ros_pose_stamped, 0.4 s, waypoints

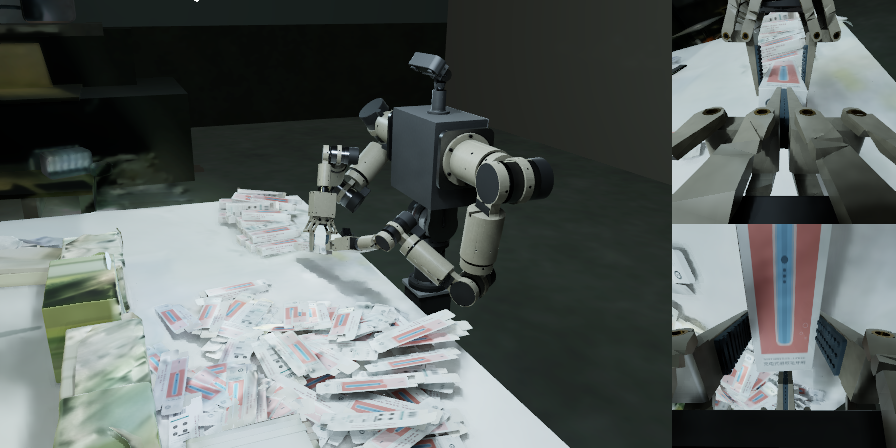R 361 -88 100, 19 34 -92, -97 -10 -24, 49. L 347 -31 122, 20 -90 -38, -96 -11 -25, 0. Camera 944 1677 861, -32 -88 -34, -94 34 0
right_pose: {position: {x: 0.3615, y: -0.0876, z: 0.1005}, orientation: {x: -0.742, y: 0.640, z: 0.040, w: 0.195}}
right_gripper: {position: 0.0485}
left_pose: {position: {x: 0.3468, y: -0.0305, z: 0.1223}, orientation: {x: 0.570, y: -0.602, z: 0.479, w: 0.287}}
left_gripper: {position: 0.0000}

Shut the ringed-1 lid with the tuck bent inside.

right_pose: {position: {x: 0.3618, y: -0.0872, z: 0.1000}, orientation: {x: -0.742, y: 0.640, z: 0.041, w: 0.195}}
right_gripper: {position: 0.0338}
left_pose: {position: {x: 0.3487, y: -0.0312, z: 0.1163}, orientation: {x: 0.558, y: -0.594, z: 0.496, w: 0.300}}
